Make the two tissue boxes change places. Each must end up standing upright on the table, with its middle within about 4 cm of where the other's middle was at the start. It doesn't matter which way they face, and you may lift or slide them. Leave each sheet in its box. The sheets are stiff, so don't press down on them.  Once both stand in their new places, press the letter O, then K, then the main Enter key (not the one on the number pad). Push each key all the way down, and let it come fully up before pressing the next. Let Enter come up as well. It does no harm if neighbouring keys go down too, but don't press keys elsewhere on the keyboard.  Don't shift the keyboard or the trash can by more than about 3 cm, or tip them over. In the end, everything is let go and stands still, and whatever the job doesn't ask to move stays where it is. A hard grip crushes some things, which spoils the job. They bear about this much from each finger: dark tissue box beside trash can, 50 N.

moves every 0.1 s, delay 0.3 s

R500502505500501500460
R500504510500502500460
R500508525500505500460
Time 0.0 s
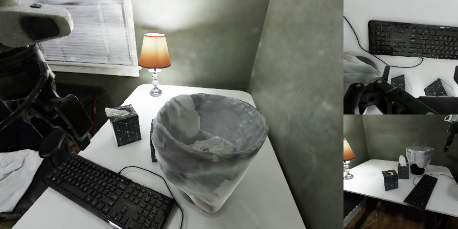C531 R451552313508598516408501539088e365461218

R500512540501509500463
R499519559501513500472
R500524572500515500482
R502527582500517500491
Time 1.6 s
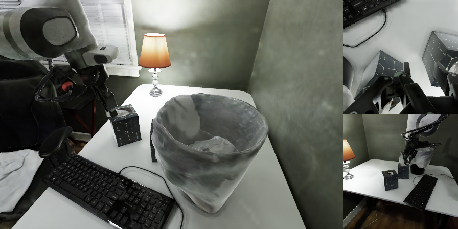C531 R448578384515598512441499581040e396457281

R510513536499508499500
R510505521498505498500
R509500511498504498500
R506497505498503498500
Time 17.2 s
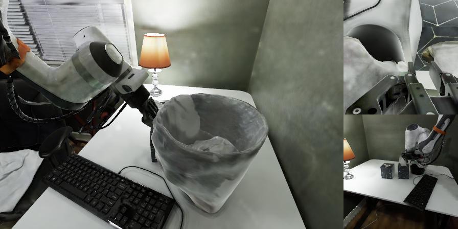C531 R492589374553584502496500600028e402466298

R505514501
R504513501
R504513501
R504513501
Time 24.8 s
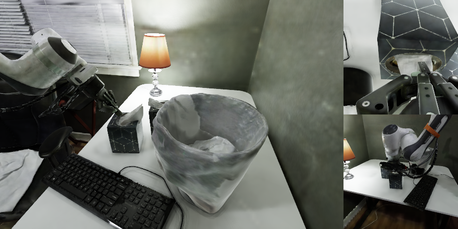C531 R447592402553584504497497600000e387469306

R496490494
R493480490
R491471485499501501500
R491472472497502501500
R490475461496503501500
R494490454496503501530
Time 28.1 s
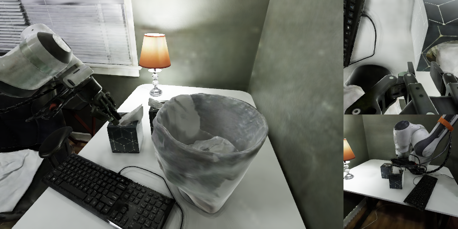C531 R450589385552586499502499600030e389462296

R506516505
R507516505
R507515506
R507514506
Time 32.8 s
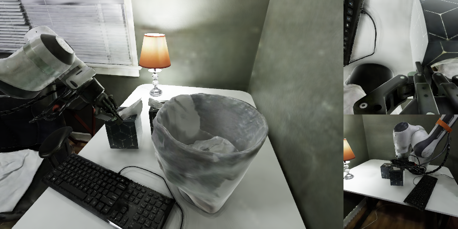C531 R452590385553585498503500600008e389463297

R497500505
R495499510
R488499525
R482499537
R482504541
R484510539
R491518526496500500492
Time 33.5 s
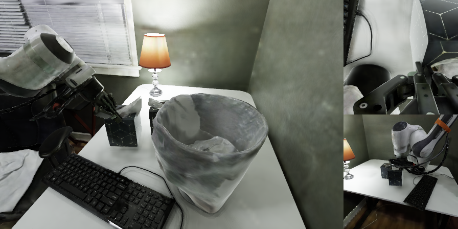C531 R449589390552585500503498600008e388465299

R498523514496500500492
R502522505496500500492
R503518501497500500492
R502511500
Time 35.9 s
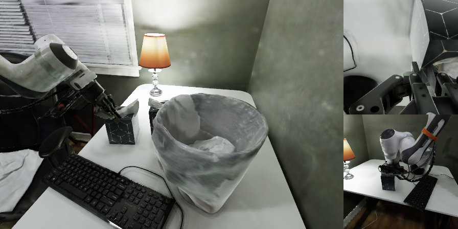C531 R445597400552585499503500600017e386472309

hold
R500495500
R499490500
R499480496
R498472491
R503465478
R507460468499501500500
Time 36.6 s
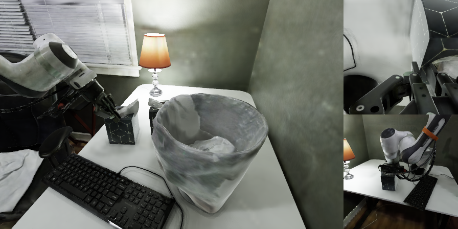C531 R445596400552586499502499600017e386471307

R516461467499502502500
R525465470499502504500
R542473486499503508500
R554482500499504512500
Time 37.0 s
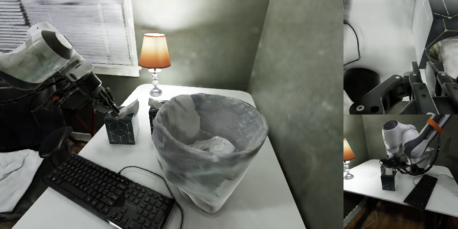C531 R446586395551586500502499600017e388465300

R565492518499505515522
R572499534500505516522
R571510549499504516520
R568519559499504517511
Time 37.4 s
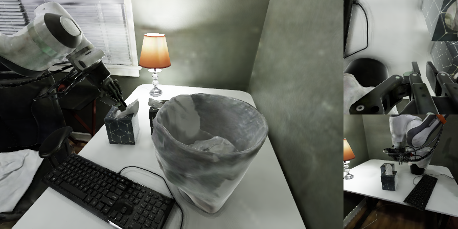C531 R460577391543590499505499600020e393463296

R554528563499503514500
R543533564499503512500
R526532555499502509500
R513528547499501507500
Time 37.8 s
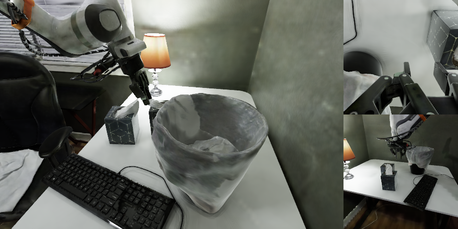C531 R481576401528596499509498600040e403472305

R504520534499500505500
R498513524499500504500
R496509516499500503500
R495507511500501503500
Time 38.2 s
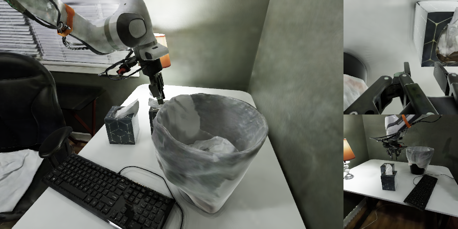C531 R489582411523597498510500599040e411485314

R494507509500501503500
R494508508500501503500
R495508507
R497506506
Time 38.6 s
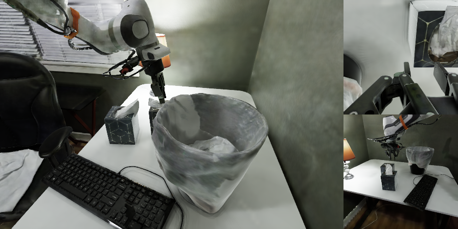C531 R489583414522598498511500599040e412489317

R499503504
hold
hold
R500498499
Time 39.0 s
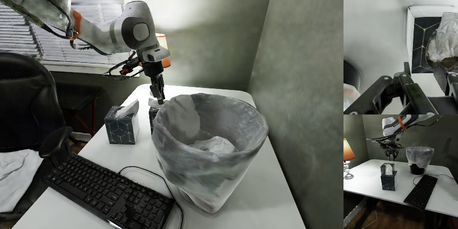C531 R488585415520598498511500599040e412491318

R500498498
R500499497
R499499497
R499499497
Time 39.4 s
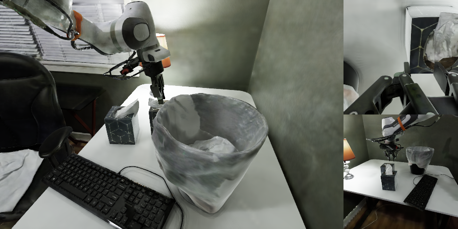C531 R488585416520598498511500599040e412492318

R500499497
R499499497
R499499497
R499499497
R499499498
R499499498
R499499498
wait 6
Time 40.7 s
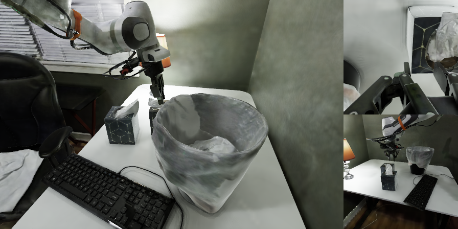C531 R488584415520598498511500599040e412491318

hold
R503505501
R505509501
R507518501
R509525502
R508529503
R507531505
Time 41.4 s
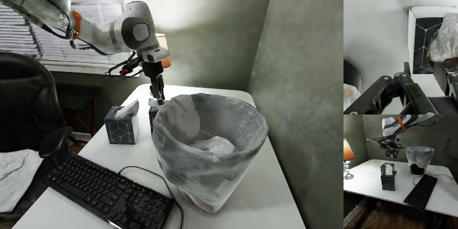C531 R488585414520598497511501599040e412491318

R506528505
R506525506
R506521506
R506518506
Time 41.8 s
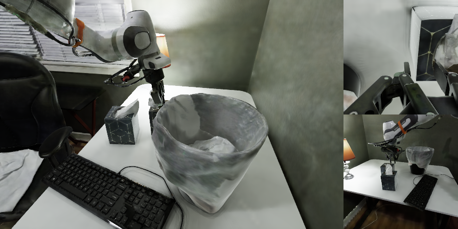C531 R489593414520598496511501599040e413493319

R505514506
R505510506
R505509506
R505508505
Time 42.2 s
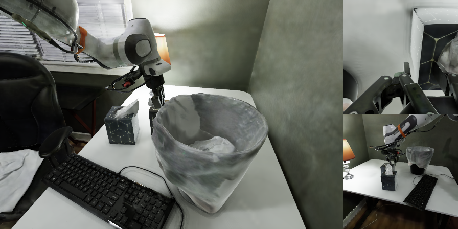C531 R489596414520598496511501599040e413495320

R505508505501501500460
R505507504501501500460
R504505504501501500462
R503502505501501500472
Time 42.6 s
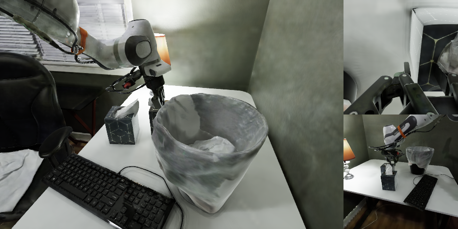C531 R489597414520598497511501599037e413496320

R501497503500500500480
R500493501500500501481
R499484500500500501481
R497475498
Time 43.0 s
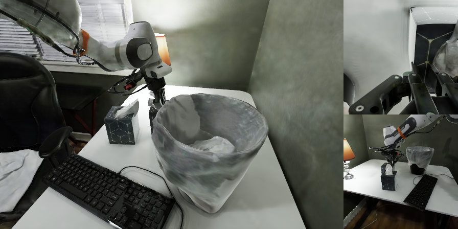C531 R490598415521598498511500599019e414497320

R496472498
R493471496
R492476495
R492481494
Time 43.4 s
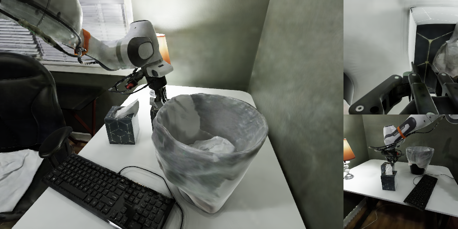C531 R492596416521598499511499599019e414497320

R492486494
R492488494
R492489494
R493489495
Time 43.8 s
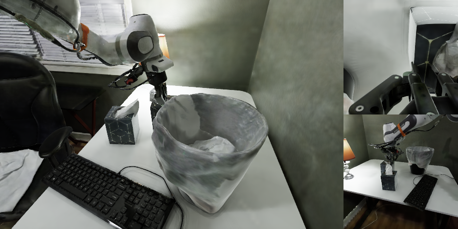C531 R492593416521598499512498599019e414495320

R494492496
R496496496
R497500496
R499503496
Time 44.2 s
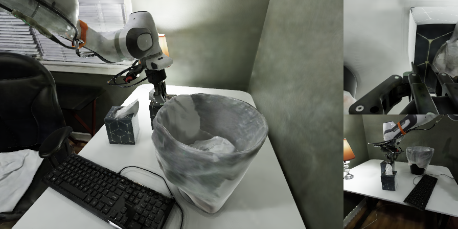C531 R491591415520598498511500599019e414494319

R500503498
hold
hold
R501499502
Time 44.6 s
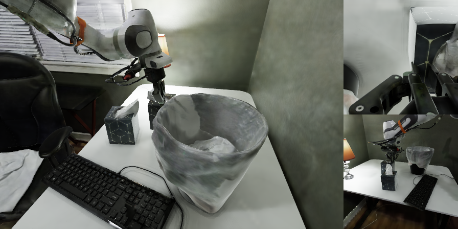C531 R489590414519598498511500599019e413493318

R501499502
R501499502
R502500502
R502500501
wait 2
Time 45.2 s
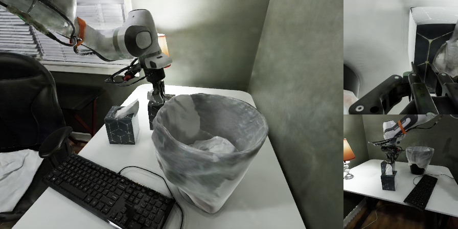C531 R489590414519598498511500599019e413493318

hold
hold
R502500494499503499490
R503500488499506499490
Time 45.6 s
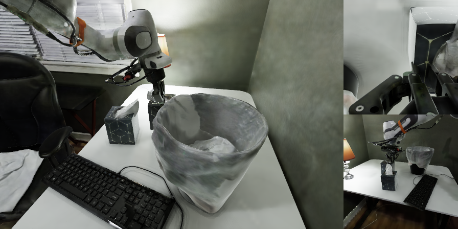C531 R489590414519598498511500599019e413492318

R505500472499514499490
R506499458500521499490
R502498440500530499490
R496497426500536500490
R485496423501538500490
R476496426501538500490
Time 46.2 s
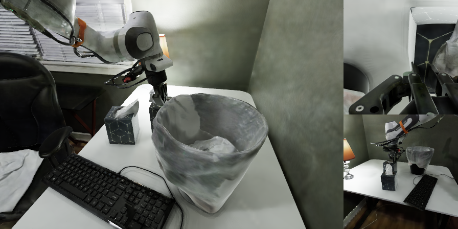C531 R492591405519598494526501597019e412488316

R474500442502531500490
R475505456502525501490
R483512476502516500490
R492517489502510500490
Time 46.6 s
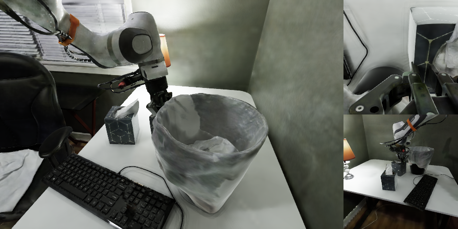C531 R490591384517598487557501582019e409479310

R497517498502507500490
R500516503501505500490
R502511506501504499490
R503507508502504499490
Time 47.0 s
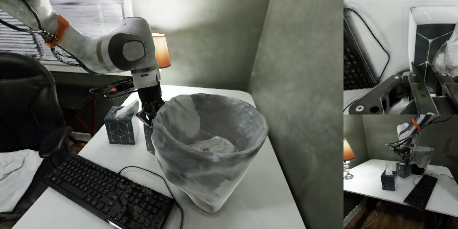C531 R486595377515598485565501576019e406475307

R502505507502504499514
R501503506502504500509
R501502506501504500509
R502502506501504500500
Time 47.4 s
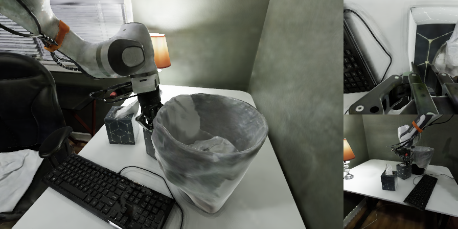C531 R485598376515598485566501575019e406475307

R502502506501504500500
R502502506501504500500
R502502506501504500500
R502501506501503500500
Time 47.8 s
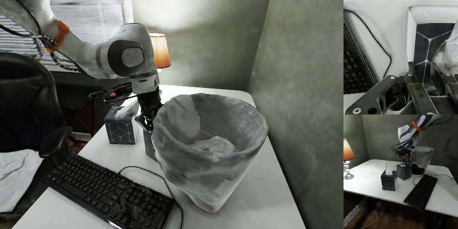C531 R485598376515598485566501575028e406475307

R503501505
R503502504
R503502502
R502502501
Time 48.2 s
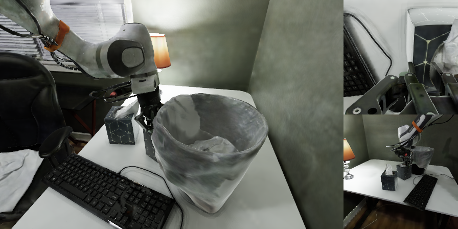C531 R485598377514598486568500573028e406475307

hold
hold
hold
hold
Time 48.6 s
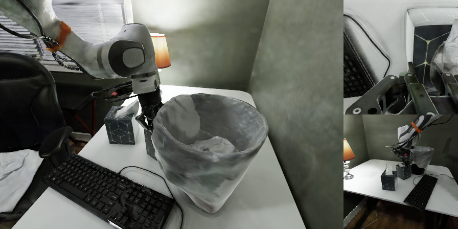C531 R486598378515598486568500573028e406476308

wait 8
R499494499
R498489499
R496479500
R493471500500499500500
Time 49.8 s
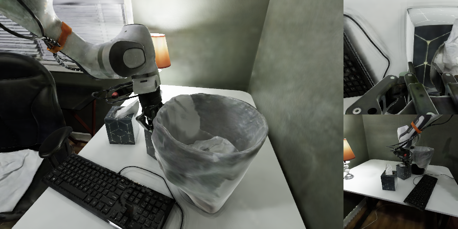C531 R486598378515598486568500573028e406476308

R485465504501495500500
R479463507501491500500
R474470502500485500500
R471477495500479500500
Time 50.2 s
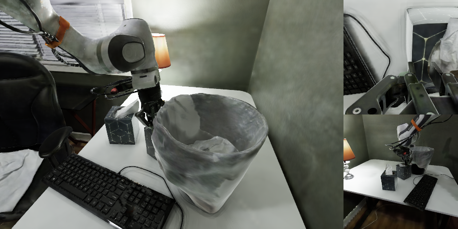C531 R485594378514598486569500573028e405475307

R467485484499471501500
R464490477500465502500
R461492473502460502472
R459494470503458502472
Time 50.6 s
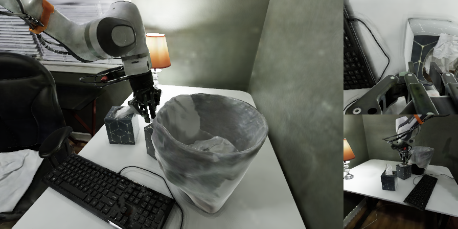C531 R477585381515598489557501582028e401469302

R458494468503456502474
R457495467503456501484
R458495467503455501493
R460496467503455501500
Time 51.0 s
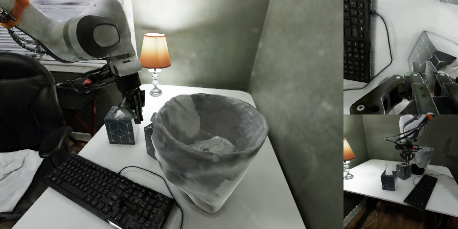C531 R467584375514599494523503597007e398462293

R462499467502455501500
R463502467502456501500
R465509467502456501500
R465515467502456501500
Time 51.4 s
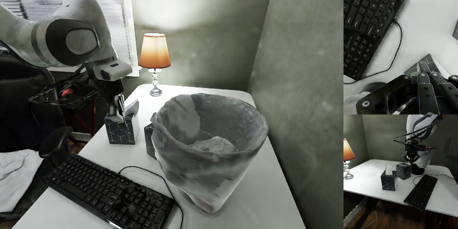C531 R457584369512599499487502599000e396457283

R467527467502456501500
R468536467502456502500
R473551468502460501500
R479562471502464501500
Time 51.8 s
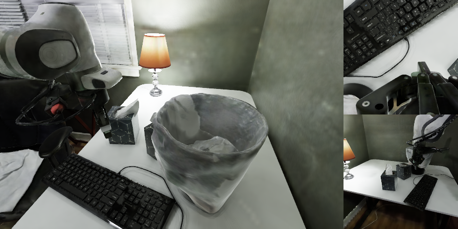C531 R446589358508600502443502582000e394454275

R488565477502473500500
R497564483501479499500
R503550491501486498500
R506537496501490498500
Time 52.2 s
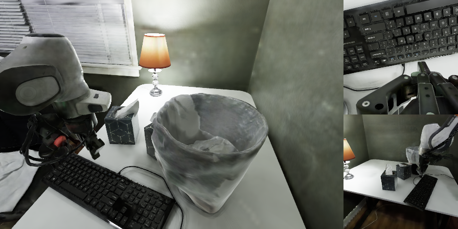C531 R437604349502600505418499558000e395456278

R505521501502493498500
R506509504503495498500
R505502506503496498500
R505500506503497498500
